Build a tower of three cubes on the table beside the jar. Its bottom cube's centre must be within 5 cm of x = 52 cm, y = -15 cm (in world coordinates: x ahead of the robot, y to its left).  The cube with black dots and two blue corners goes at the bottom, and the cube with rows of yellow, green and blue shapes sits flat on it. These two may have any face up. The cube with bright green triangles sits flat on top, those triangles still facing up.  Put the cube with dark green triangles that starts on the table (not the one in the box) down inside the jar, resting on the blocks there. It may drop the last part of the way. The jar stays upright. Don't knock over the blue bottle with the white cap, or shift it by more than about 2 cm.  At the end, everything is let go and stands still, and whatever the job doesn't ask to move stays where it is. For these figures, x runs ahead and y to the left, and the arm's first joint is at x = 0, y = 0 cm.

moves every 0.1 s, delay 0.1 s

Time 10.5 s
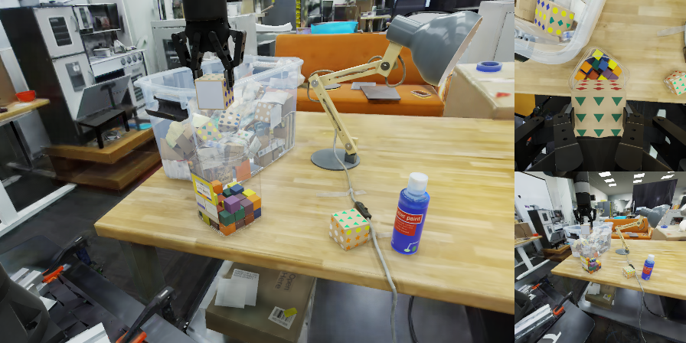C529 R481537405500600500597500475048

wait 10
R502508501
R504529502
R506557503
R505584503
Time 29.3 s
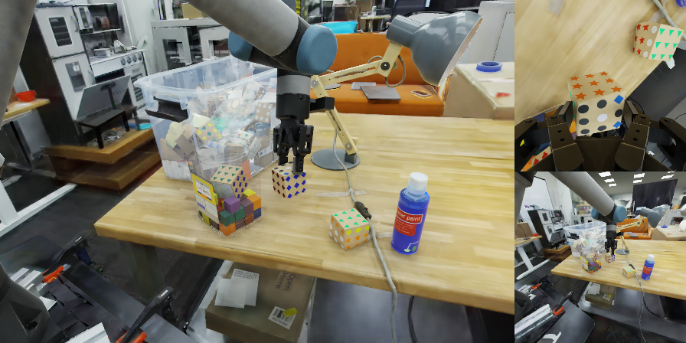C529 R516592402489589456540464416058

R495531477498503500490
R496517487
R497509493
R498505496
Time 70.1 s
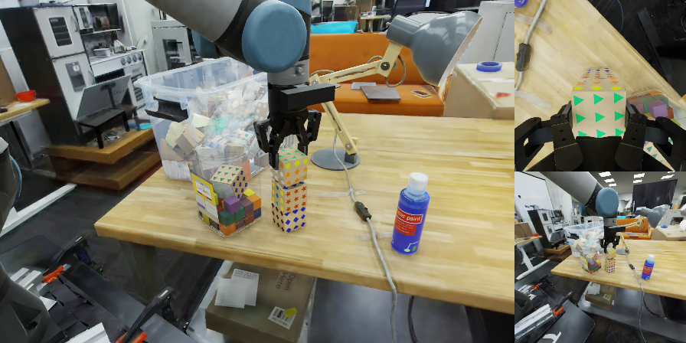C529 R515575395500600500409500459052

R499505500
R499505500
R499505500
R499505500
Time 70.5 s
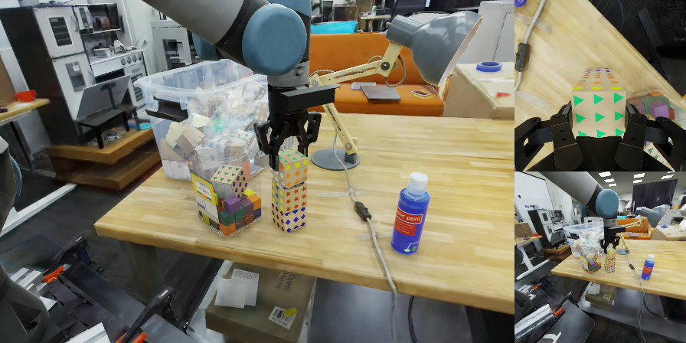C529 R515576395500600500409500459052

R499505500
R499505500
R498505500
R498506500
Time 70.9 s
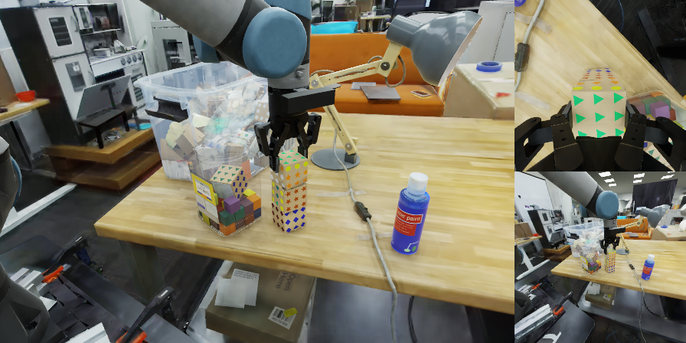C529 R515577395500600500409500459052

R498506500
R499506500
R499506500
R500500500
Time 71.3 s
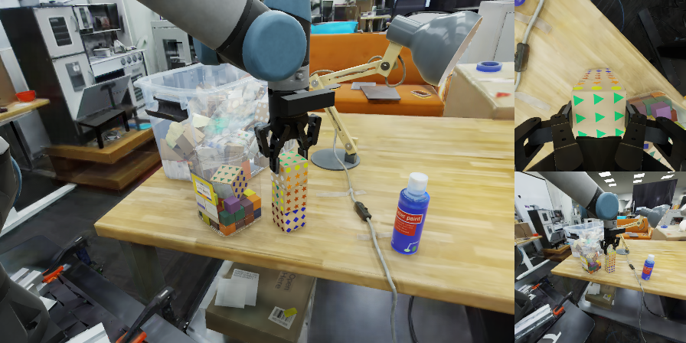C529 R515578395500600500409500459052

hold
R499499500
hold
hold
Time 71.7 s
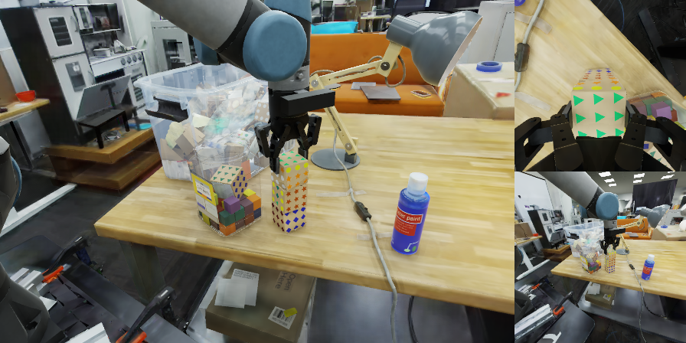C529 R515578395500600500409500459052

R500500500500500500528
R500500500500500500528
R500500500500500500528
R500500500500500500528
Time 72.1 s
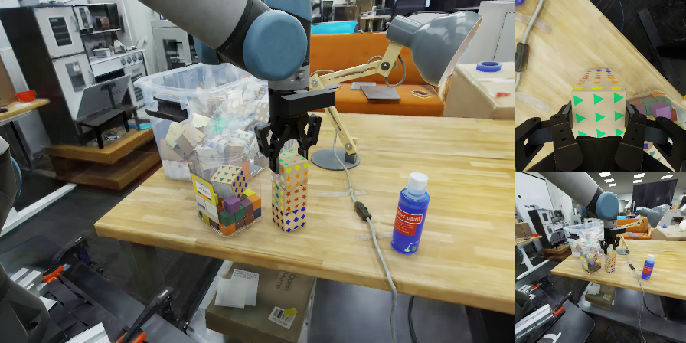C529 R515578395500600500409500459052

R500500500500500500528
R500500500500500500515
hold
hold
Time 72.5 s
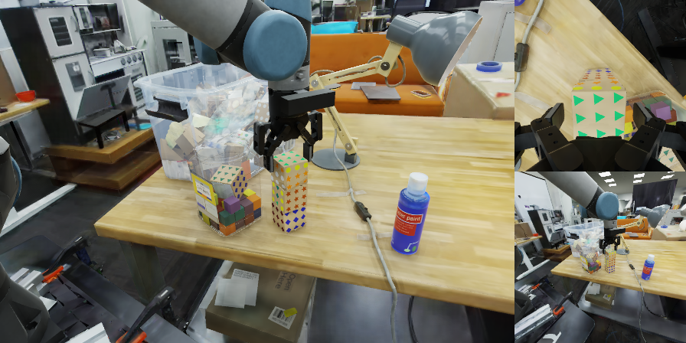C529 R515578395499600500409500459080

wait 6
R500491500
R500482500
R500464500
R500448500
R500441500
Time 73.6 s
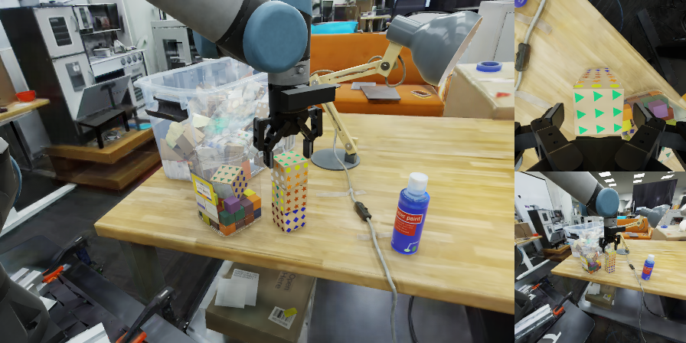C529 R515574395499600500409499459080

R500439500
R500453500
R500468500
R500481500
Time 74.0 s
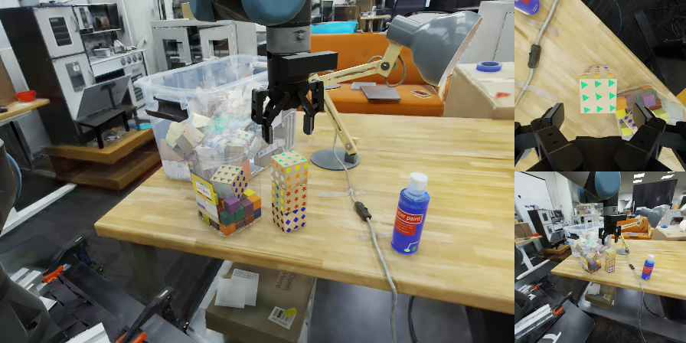C529 R515560395499600500409499459080

R501490500
R501494500
R501496500
R500497500
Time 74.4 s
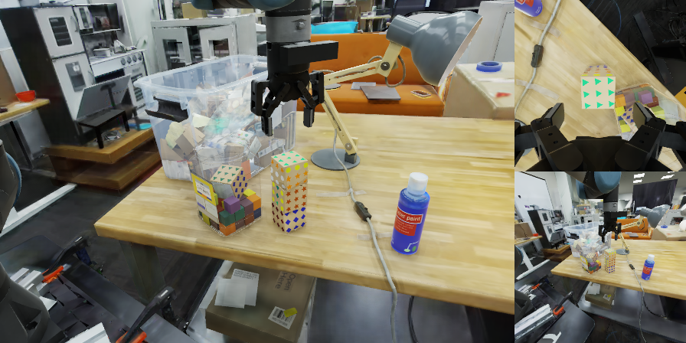C529 R515558395499600500409499459080

R500498500
hold
hold
hold
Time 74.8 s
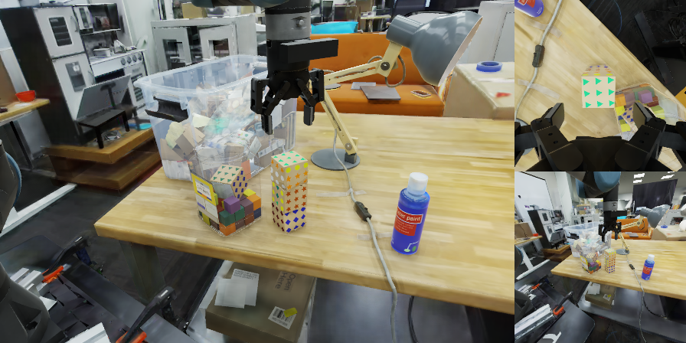C529 R515557395500600500409500459080

hold
hold
hold
hold
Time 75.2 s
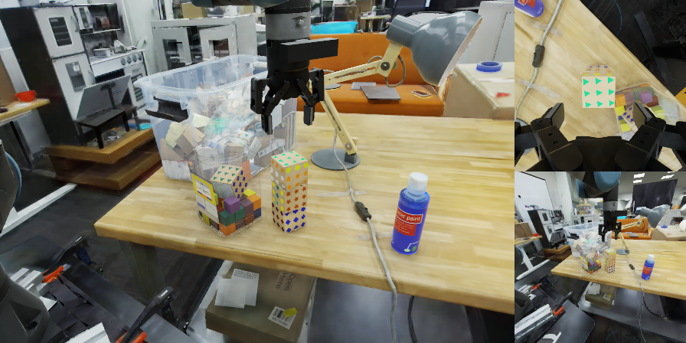C529 R515557395500600500409500459080

hold
hold
hold
hold
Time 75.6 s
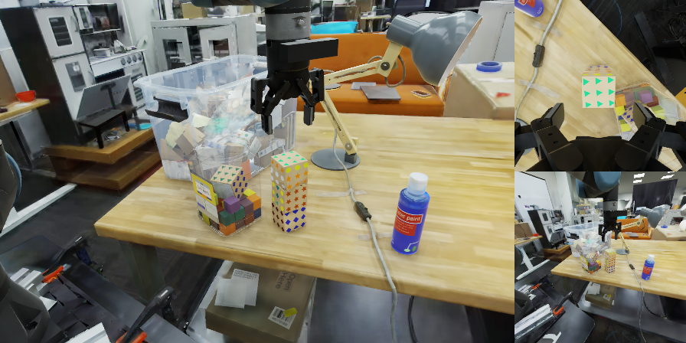C529 R515557395500600500409500459080

hold
hold
hold
hold
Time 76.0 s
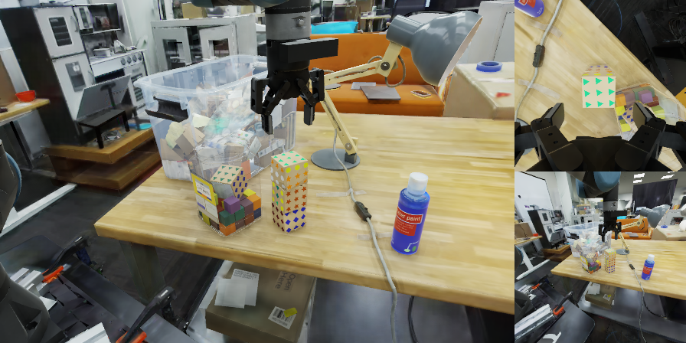C529 R515557395500600500409500459080

done
